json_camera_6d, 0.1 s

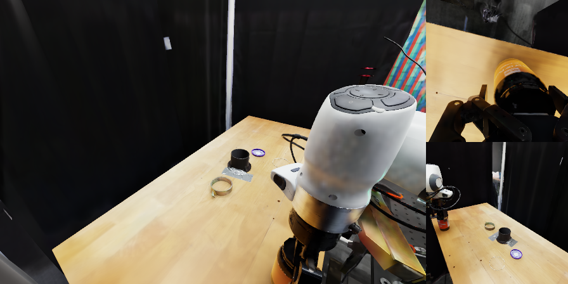R 170 250 352, 2 87 49, -40 45 -80, 84. Camera 478, -1 -87 -50
{"arm": {"position": [0.170, 0.250, 0.352], "rotation": [0.917, 0.182, -0.356, -0.399, 0.451, -0.798], "gripper": 0.084}}

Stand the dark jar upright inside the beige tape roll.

{"arm": {"position": [0.164, 0.256, 0.354], "rotation": [0.917, 0.186, -0.354, -0.399, 0.453, -0.797], "gripper": 0.079}}
